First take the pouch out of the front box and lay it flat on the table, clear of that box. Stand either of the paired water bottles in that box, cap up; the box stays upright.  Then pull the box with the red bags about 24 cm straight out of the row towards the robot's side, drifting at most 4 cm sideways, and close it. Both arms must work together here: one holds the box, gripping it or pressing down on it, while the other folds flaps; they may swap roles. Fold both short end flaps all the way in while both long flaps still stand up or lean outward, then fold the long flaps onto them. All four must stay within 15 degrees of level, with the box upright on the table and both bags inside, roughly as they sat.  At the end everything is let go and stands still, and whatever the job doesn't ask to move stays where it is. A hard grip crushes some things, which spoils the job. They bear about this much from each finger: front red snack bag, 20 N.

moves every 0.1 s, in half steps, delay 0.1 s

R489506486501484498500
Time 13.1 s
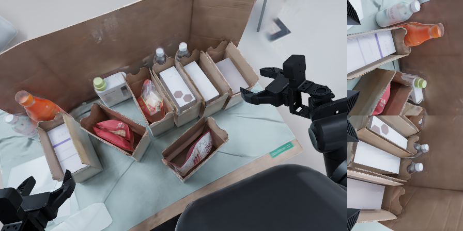C570 R564656345445557561574499567094e619645235 L416660271485559579598499519095e472647164

R478510472500470496500
R479516464498466495491
R478514466498464495491
R480518467498466495488
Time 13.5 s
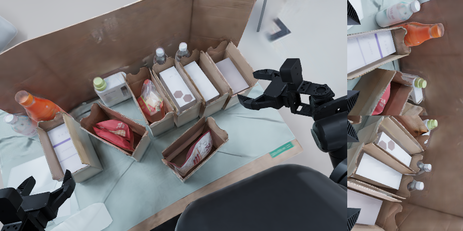C570 R559658339434558549558497582092e626641235 L416660271485559579598499519095e472647164

R480516467499466493491
R477518463498464495491
R475516464500464496494
R476518465498466495492
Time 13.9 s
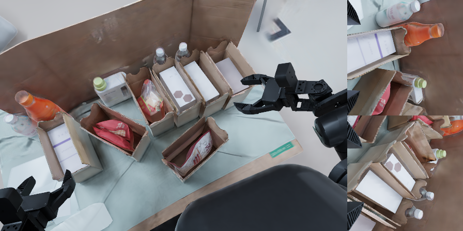C570 R554660332426560530535495594079e634635239 L416660271485559579598499519095e472647164

R476516465498464495494
R476516465498464495491
R476516467498464495494
R474514466500464496491
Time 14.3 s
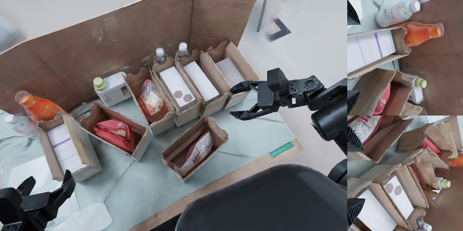C570 R549663324423563509509496600071e639630246 L416660271485559579598499519095e472647164

R476514467500464496494
R476514467500464496491
R475514469500466496494
R476514467500466496491
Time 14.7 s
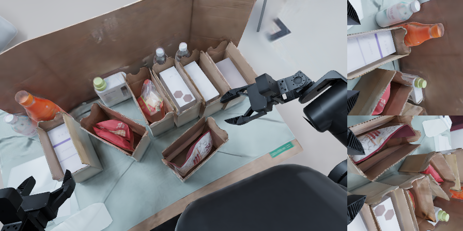C570 R544666317426566489482496598062e642627256 L416660271485559579598499519095e472647164

R476512467500464496494
R476512467498464495491
R476512467500464496494
R484508482502478496500
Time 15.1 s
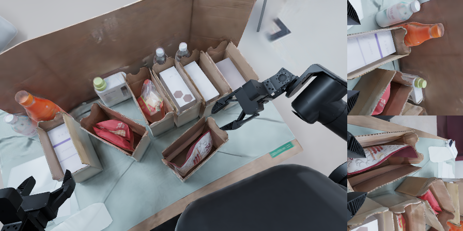C570 R539668310433568470457497590053e641625266 L416660271485559579598499519095e472647164

R487508485499482497494
R485508480499478497495
R484508482501478498500
R492504490501488498500
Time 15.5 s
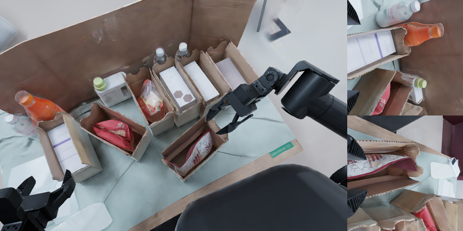C570 R536670306440569460443498582047e638625273 L416660271485559579598499519095e472647164

R493504492499490497494
R492504490499488497495
R490502489500488500500
R492502490500490500500
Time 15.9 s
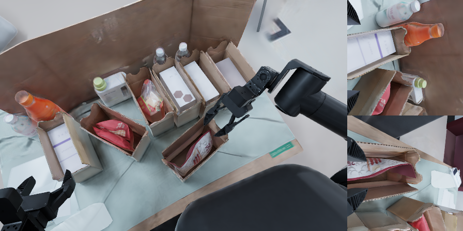C570 R534671303445570455436499577042e636626276 L416660271485559579598499519095e472647164

R493504490501490498500
R492504490501488498500
R493502492500492500500
R496500498
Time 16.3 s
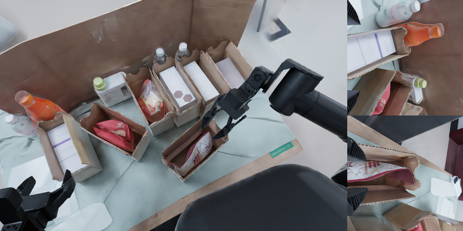C570 R533671301449571451431500572042e634627279 L416660271485559579598499519095e472647164

Re503492508
Re503492508
hold
hold
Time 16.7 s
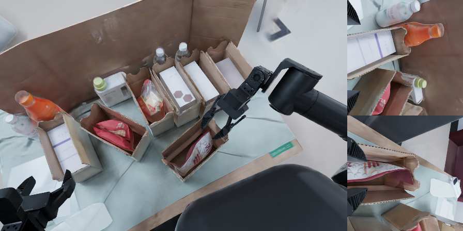C570 R533671301449571451430500572042e633626279 L416660271485559579598499519095e472647164

hold
R484520486
R470540473
R465548462
R466548465
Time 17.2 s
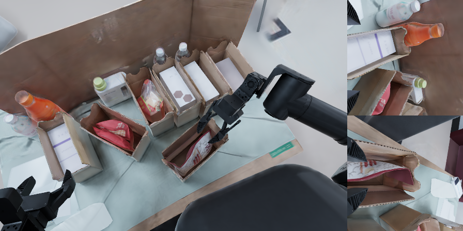C570 R529677298449571451430499572042e631629278 L416660271485559579598499519095e472647164

R466548465498502499500
R466548465
R466548465
R466548465
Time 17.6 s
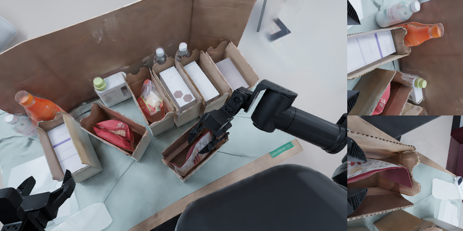C570 R522687291449571451431500572042e627634276 L416660271485559579598499519095e472647164

R469552471
R476558476
R487542485
R495526491
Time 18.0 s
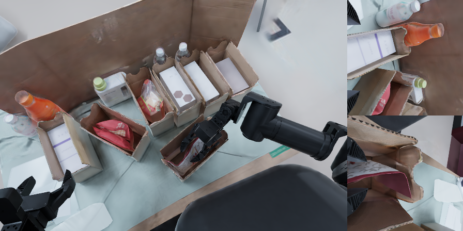C570 R516696286449571451430499572042e622639274 L416660271485559579598499519095e472647164

R499516497
R501512498
R503510499501502498460
R502510501501502498460
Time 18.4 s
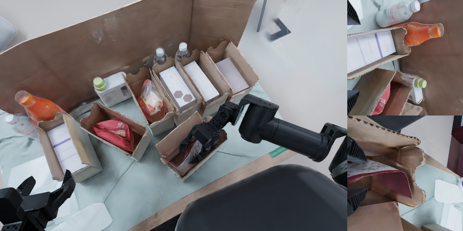C570 R515698285449570451430499572041e621640273 L416660271485559579598499519095e472647164

R502508501499502497462
R502508501498502499464
R502508501500502500464
R502508501501502498464
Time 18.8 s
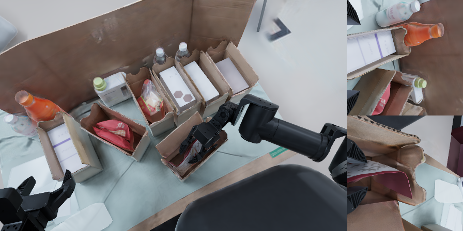C570 R515698285449570451430500572037e621640273 L416660271485559579598499519095e472647164

R502480501
R502452501
R500410500
R497384501
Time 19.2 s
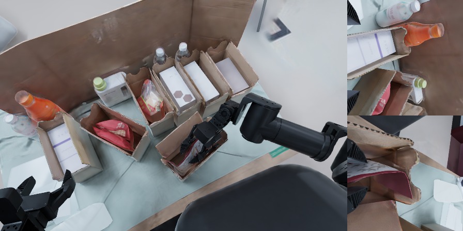C570 R516692285450571451431502573037e622639274 L416660271485559579598499519095e472647164

R497374503
R496374505
R496376505
R498376504
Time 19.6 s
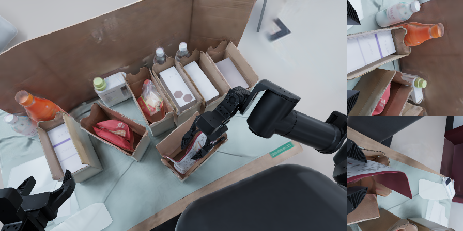C570 R516668285450571450431502573037e623636279 L416660271485559579598499519095e472647164

R498376504
R496376505
R497424503e488474545
R497472503e503480521
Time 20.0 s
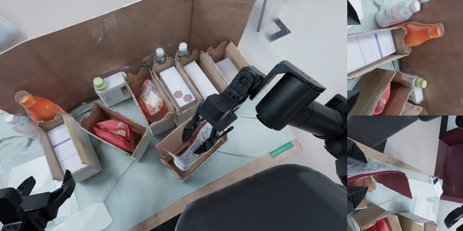C570 R515645285449571451431501573037e619633287 L416660271485559579598499519095e472647164

hold
hold
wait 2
R525500513493510501490
R550500530488520503490
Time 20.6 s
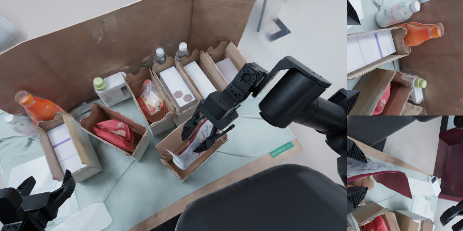C570 R516643285448570451432501573037e621631288 L416660271485559579598499519095e472647164

R561502541485524504490
R561502539485524504490e564482441
R563502540484526501490e561476444
R564502542487526500490
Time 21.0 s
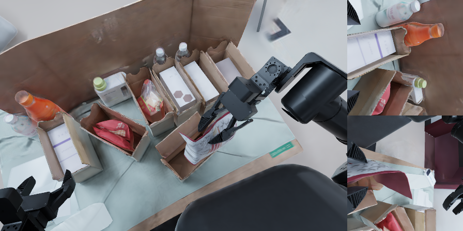C570 R527643292439563452444508582037e631630277 L416660271485559579598499519095e472647164

R561502539485524504490
R562502537483524503490
R563502540483524503490e530484452
R563500540485524504490e532478458
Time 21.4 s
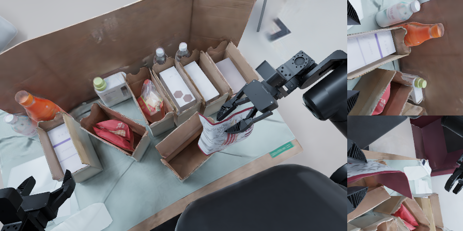C570 R540643299430556457458516589037e637629265 L416660271485559579598499519095e472647164

R565506541486526502490
R562504537483526503490
R562506537483524503490
R563510540483526503490e519482469
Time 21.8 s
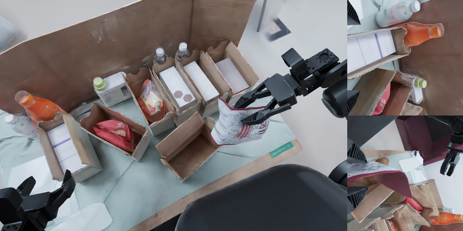C570 R552643307421550464473525593037e641627257 L416660271485559579598499519095e472647164

R562514537480528504490e520478470
R565520536481528502490
R559524535480530504490
R558528533478530505490
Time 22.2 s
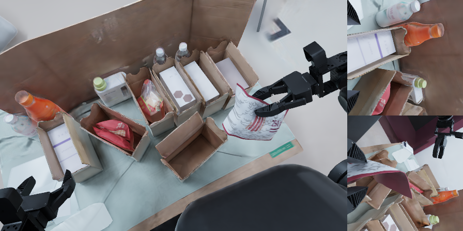C570 R564646315414543474491537592037e643625251 L416660271485559579598499519095e472647164

R556534532478530505490e506492477
R554538531478532505490e507492479
R551546528479532503490
R546548525479532503490
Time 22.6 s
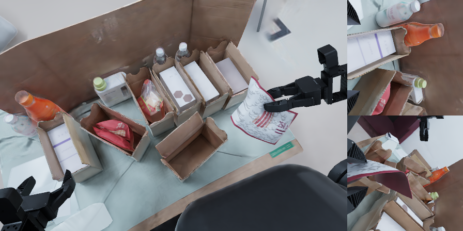C570 R575654321408537488509551586037e643625246 L416660271485559579598499519095e472647164

R540552523478530505490
R536554523480530506490
R528560520480530506490
R524562515480530506490
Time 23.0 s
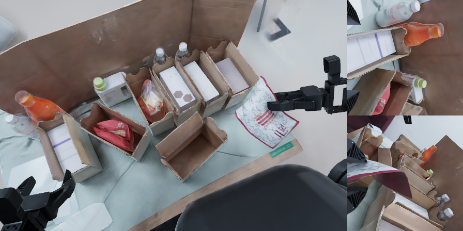C570 R583665326406534503525563573037e640629242 L416660271485559579598499519095e472647164

R521564512480528506490
R517564510481526507490
R512566508482526505490
R508568506482524505490
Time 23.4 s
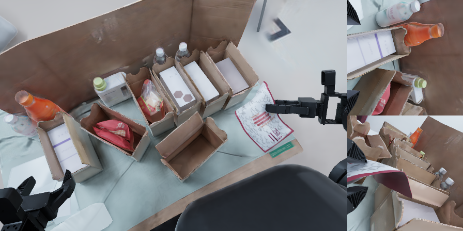C570 R587679329407532518537573557037e635634239 L416660271485559579598499519095e472647164

R505566504484524506490
R503568503484524506490
R502568501484522506490
R501566503484522506490
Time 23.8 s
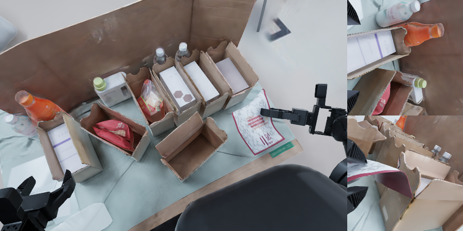C570 R589693330410532531543580541037e628639238 L416660271485559579598499519095e472647164

R499540502489512504490
R503532503491506509490
R508534506492506512490
R507538503491508511490
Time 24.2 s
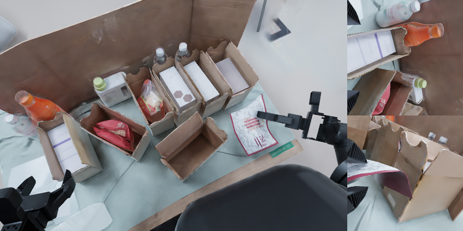C570 R589703330412531536542585531037e624642239 L416660271485559579598499519095e472647164

R504524502494504508490
R505516504496502509490
R506516505495500511490
R507516503495500511490
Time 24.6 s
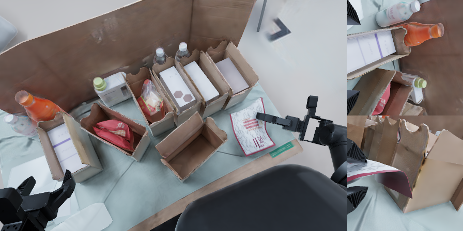C570 R590708331411527537537589525037e623644244 L416660271485559579598499519095e472647164

R505514502496500509490
R504512502497500507490
R504512502497500507490
R505514502495500506490
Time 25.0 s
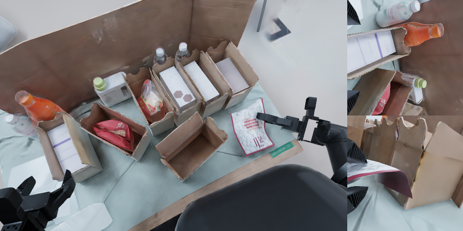C570 R591710331409521536531592523037e623644249 L416660271485559579598499519095e472647164

R506516501495500506490
R503512499497500503518
R501508498498500499518
R502506496499500497515
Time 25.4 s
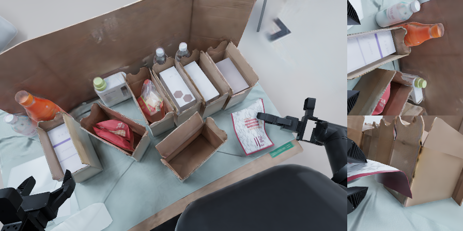C570 R592712332409518536527594521043e623644253 L416660271485559579598499519095e472647164

R501502498500500500507
hold
hold
hold
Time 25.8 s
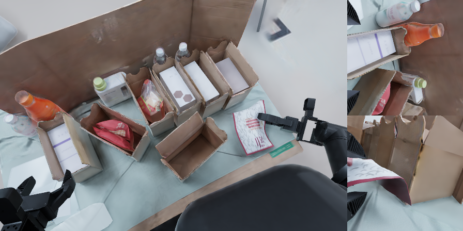C570 R592712332409519536528594521054e623644254 L416660271485559579598499519095e472647164

hold
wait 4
R522506499
R543512498
R559510501
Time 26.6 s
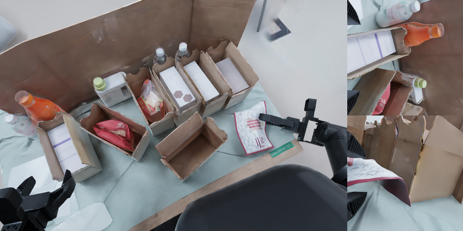C570 R595713331408519536527594521054e623643255 L416660271485559579598499519095e472647164

R565506501
R567488502504500495500
R565474501508500493500
R542480499504500495500
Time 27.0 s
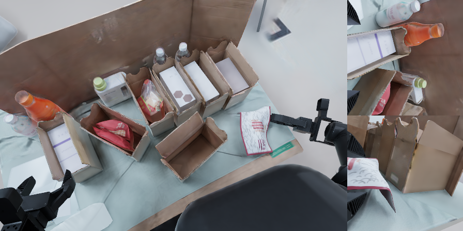C570 R607712331409520535529593523054e627640261 L416660271485559579598499519095e472647164

R514454504513498486500
R498420504523494478500
R492396503529490474500e544468395
R483394508529492474500e535466415
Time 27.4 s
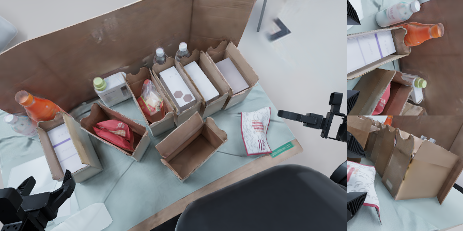C570 R610700333410525536538586535054e632637250 L416660271485559579598499519095e472647164

R470396508528490473500
R460392515529492474500
R450394523529492474505
R445402525529492474505
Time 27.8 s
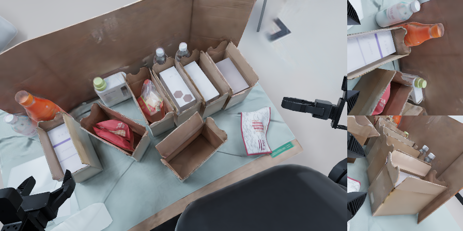C570 R603679336414535537550568553054e637632237 L416660271485559579598499519095e472647164

R438414531529492476505
R434426534526492477500
R437446533522494481500
R441458533517496486500
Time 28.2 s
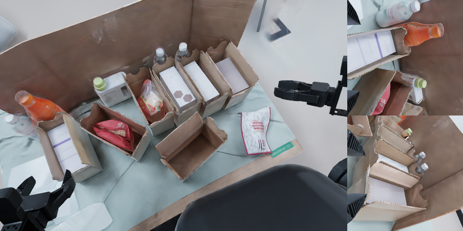C570 R591663342419542540557547567059e636632235 L416660271485559579598499519095e472647164

R439474532514496489500
R439480534514496489500
R437488533511496490500
R437492533511496490500
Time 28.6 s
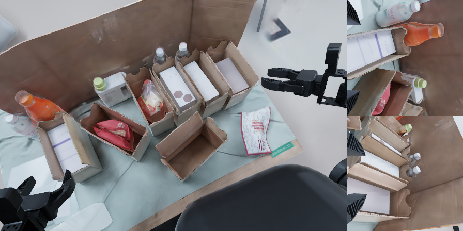C570 R579658349422545543560535572060e635634241 L416660271485559579598499519095e472647164

R438498535510496492500
R436504535510496493500
R438508535508496493500
R438510535508498493500
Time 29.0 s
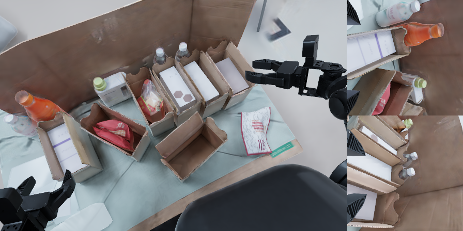C570 R566659357423546545560526576060e632637250 L416660271485559579598499519095e472647164

R440510536508498493500e469520543
R439510534507498494500
R438508535507498494500
R438510535507498494500
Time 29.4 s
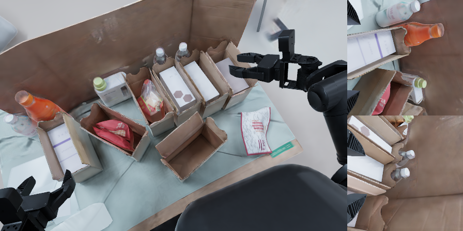C570 R554661364425548546560518578060e627640259 L416660271485559579598499519095e472647164

R438510535507498494500
R438510535508498493500
R440510536508498493500
R440510536507496494500
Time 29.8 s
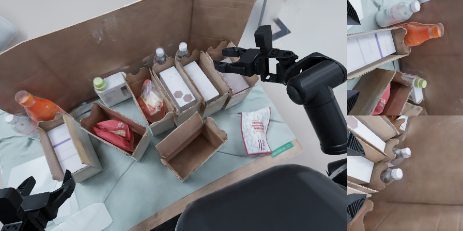C570 R542663372427549548560511580060e621642268 L416660271485559579598499519095e472647164

R443510533507498494500
R453508527505498494500
R460506519504498495500
R480502515
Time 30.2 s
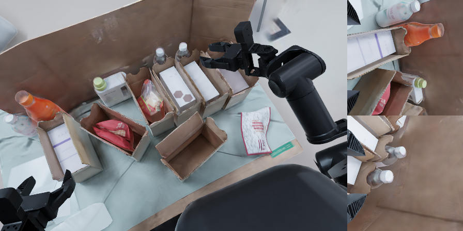C570 R531665378428550549558505581060e615642275 L416660271485559579598499519095e472647164

R483504512
R483504514503500499500
R482504511
R485504509502500496500
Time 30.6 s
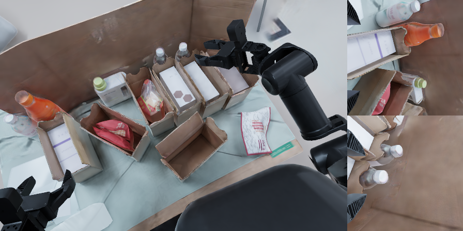C570 R527665380428550549558503581060e612642278 L416660271485559579598499519095e472647164

R489502510
R490502508
R492504507503502499500
R490502508
